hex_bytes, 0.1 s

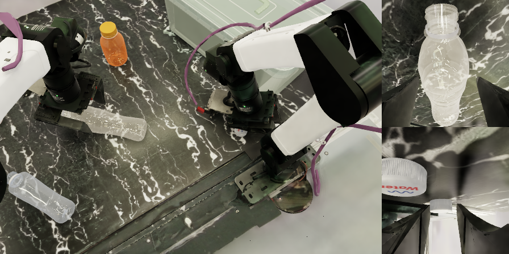R 193 690 367, 34 94 -8, 26 -1 97, 36. L -233 660 379, -8 100 5, 22 -4 97, 77. Camera 705, 0 88 47, 100 0 0

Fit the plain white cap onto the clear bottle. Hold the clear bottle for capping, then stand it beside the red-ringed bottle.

8008008007F780B804C268008008007FA80B806474
